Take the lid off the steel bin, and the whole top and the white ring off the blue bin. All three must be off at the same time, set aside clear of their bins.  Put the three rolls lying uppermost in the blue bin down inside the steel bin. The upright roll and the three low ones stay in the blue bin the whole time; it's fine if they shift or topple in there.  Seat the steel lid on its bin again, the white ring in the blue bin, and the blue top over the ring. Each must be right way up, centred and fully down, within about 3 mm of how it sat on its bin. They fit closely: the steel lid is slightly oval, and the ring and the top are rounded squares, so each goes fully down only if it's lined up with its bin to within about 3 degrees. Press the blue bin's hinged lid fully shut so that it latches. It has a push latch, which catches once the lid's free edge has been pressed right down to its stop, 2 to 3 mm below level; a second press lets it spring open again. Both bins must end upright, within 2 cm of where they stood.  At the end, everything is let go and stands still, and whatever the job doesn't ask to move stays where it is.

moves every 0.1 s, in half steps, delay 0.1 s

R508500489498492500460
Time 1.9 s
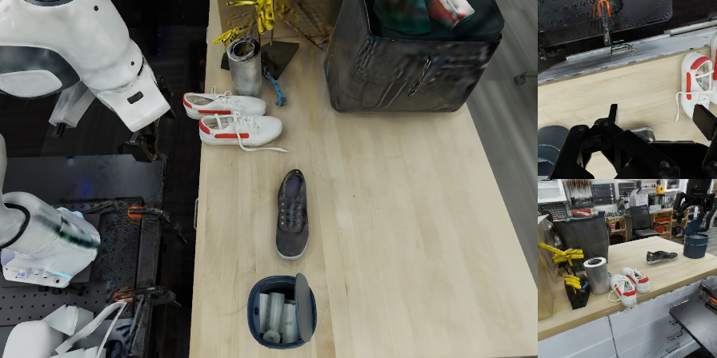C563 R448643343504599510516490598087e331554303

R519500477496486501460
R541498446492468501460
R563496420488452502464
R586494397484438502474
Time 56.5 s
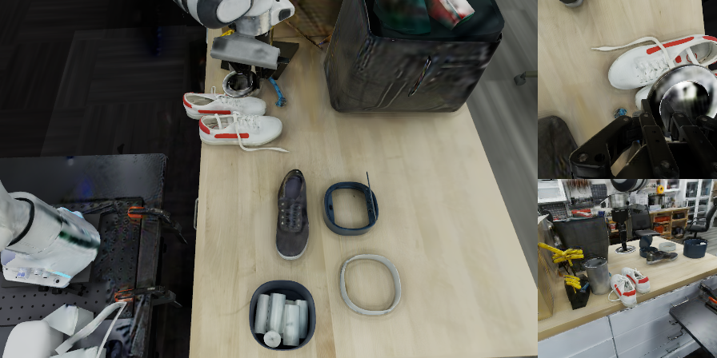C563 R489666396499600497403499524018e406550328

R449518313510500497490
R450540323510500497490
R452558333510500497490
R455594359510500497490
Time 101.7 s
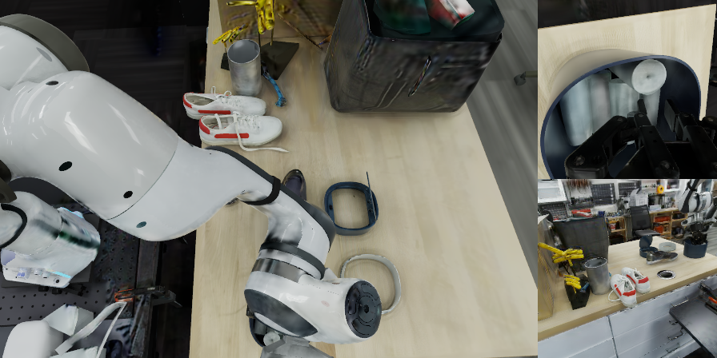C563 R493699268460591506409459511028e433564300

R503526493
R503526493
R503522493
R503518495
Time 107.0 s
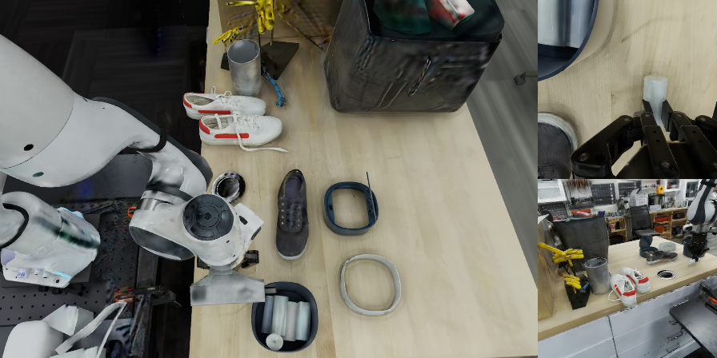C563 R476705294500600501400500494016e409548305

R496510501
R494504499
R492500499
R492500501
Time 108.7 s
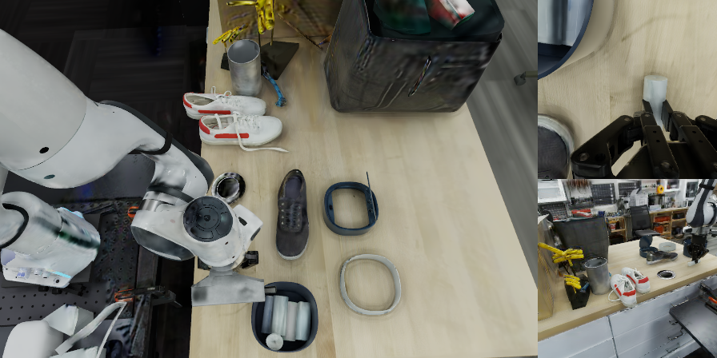C563 R476707294500600500400500493016e411549306

hold
hold
hold
hold
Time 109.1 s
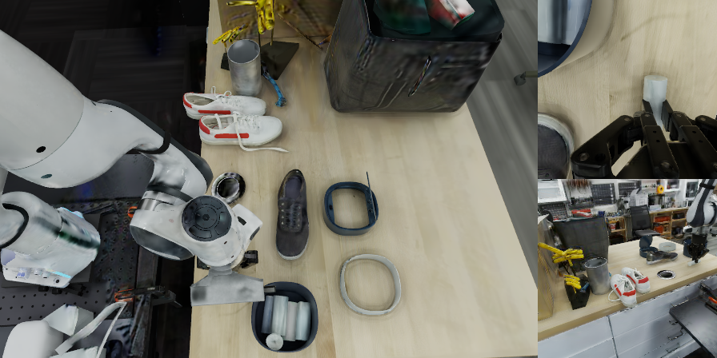C563 R475707294500600501400500493016e411549305

R500500500500500500540
R500500500500500500540
R500500500500500500540
R500500500500500500540
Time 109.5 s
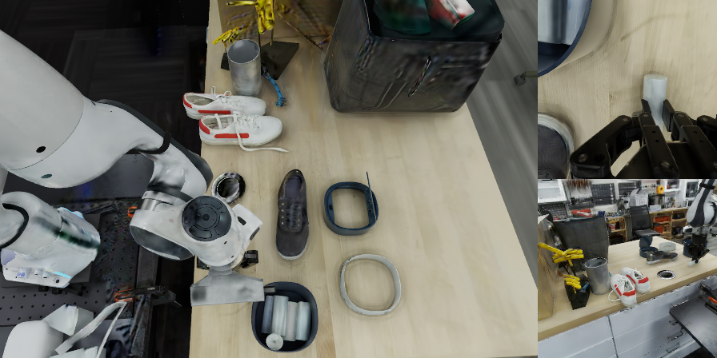C563 R475707294500600501400500493024e411549305

R500500500500500500540
R500500500500500500540
R500500500500500500533
R500500500500500500525
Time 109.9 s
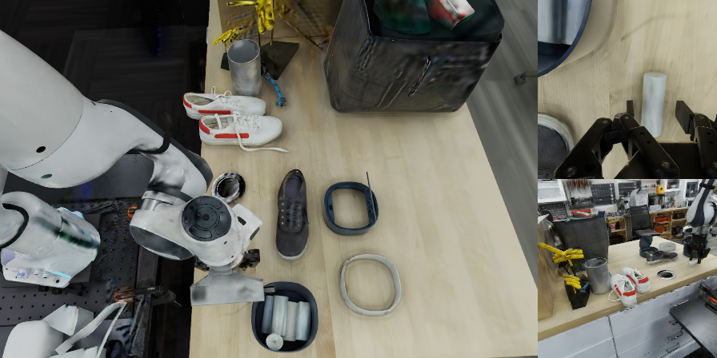C563 R475707294500600501400500493058e411549305

R500500500500500500516
R500500500500500500508
hold
hold
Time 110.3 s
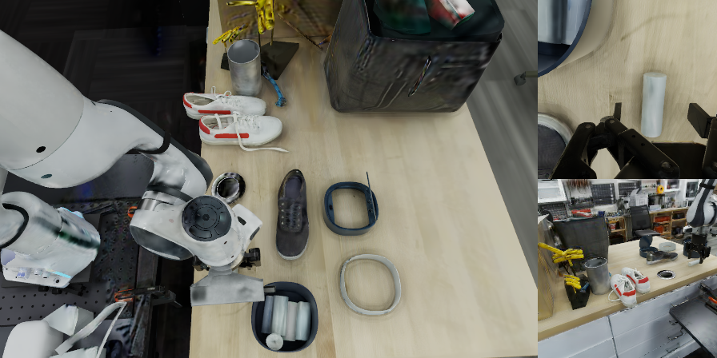C563 R475707294500600501400500493078e411549306

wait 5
R500494502492500501500
R501488504484500500500
R499478508471500498500
R498472514463502497500
R495470519459504496500
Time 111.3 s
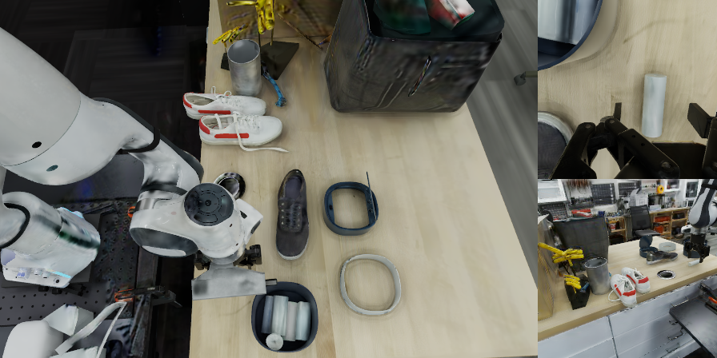C563 R476705294500600492400500491078e409548307

R495472519457504496500
R496478513455506496500
R501484506453506497500
R508488501451504495500
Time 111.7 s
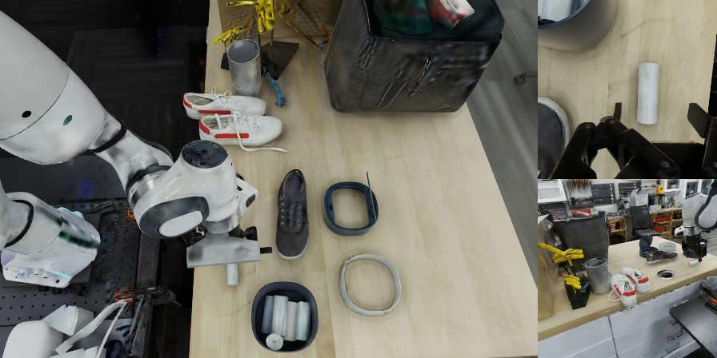C563 R474702298502596472400499491078e406547311

R516492498451504495500
R520496495449504493500
R521502495449502493500
R524508497447502494500
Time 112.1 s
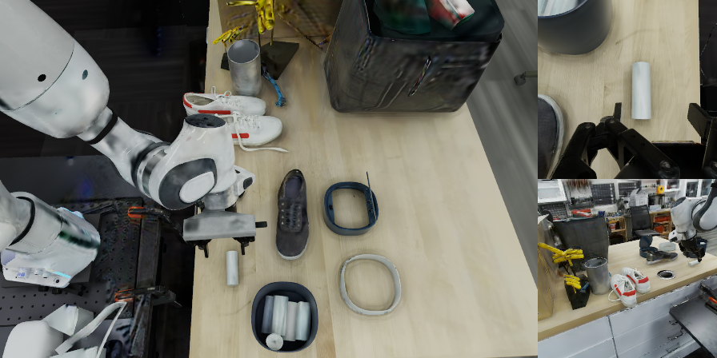C563 R472700300502588452400498492078e406547317

R524512501445500494500
R527518504442500492500
R529522508440498491500
R529526508440498491500
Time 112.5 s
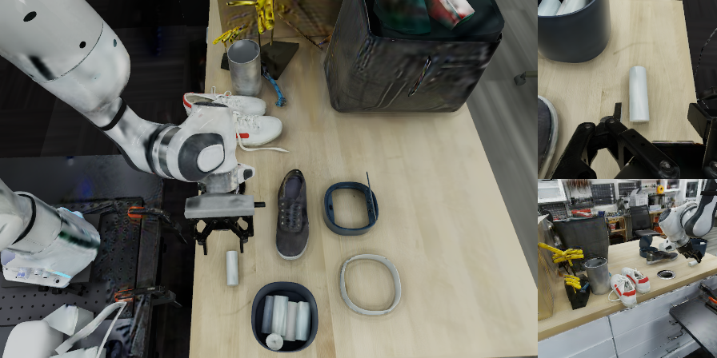C563 R471701301502575433400496493078e410552327

R531530508440498491500
R531536504448498491500
R529540502456500492500
R526532498471500492500
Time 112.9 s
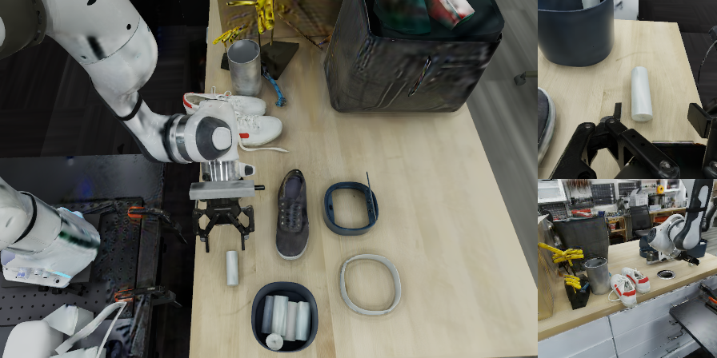C563 R472704302504557418400496493078e415560341

R524520499481502493500
R522508499487502492500
R518500501491502491500
R516496502491502493500
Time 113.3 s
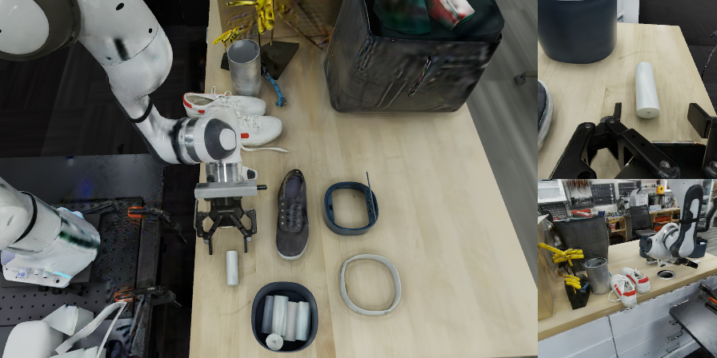C563 R473708302504550414400496492078e419567347

R514498502491502493500
R512500502493500495500
R508502501495500497500
R504502499
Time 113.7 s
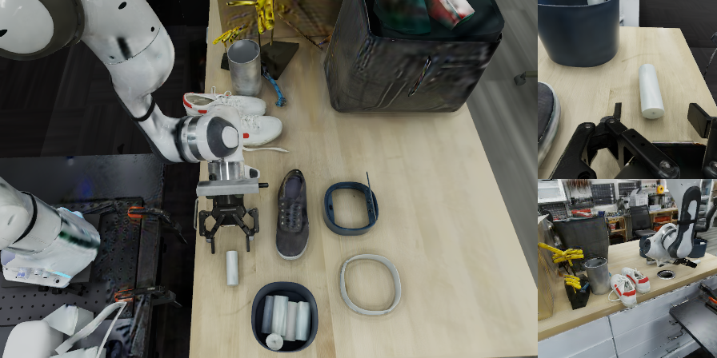C563 R475707302505548413400498493078e419568348

hold
R501498496
R501496496
hold
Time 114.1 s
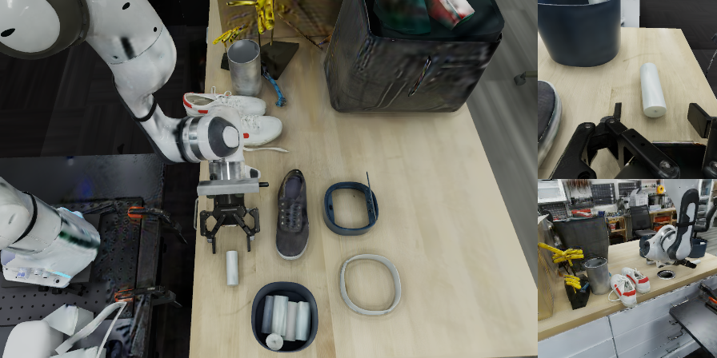C563 R475708302505547412400498493078e419569350

hold
hold
hold
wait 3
R498500502500500500460
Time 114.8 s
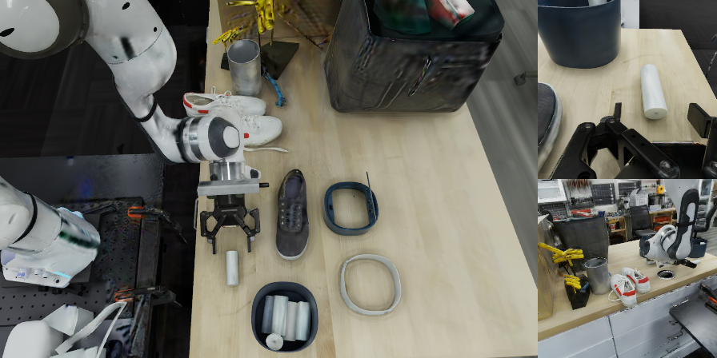C563 R475708302505547412400499493078e419569350

R498500502500500500460
R498500502500500500460
R498500500500500500460
R498500500500500500460
